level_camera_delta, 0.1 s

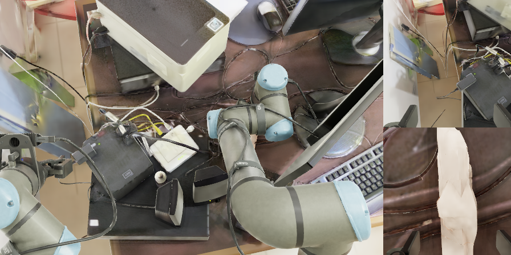R 209 1441 530, 0 100 0, 97 0 -24, 87. L -329 1017 277, -5 87 49, 100 3 4, 87. Camera 1462, 0 94 33, 100 0 0

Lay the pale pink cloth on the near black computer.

R500500500500500500460
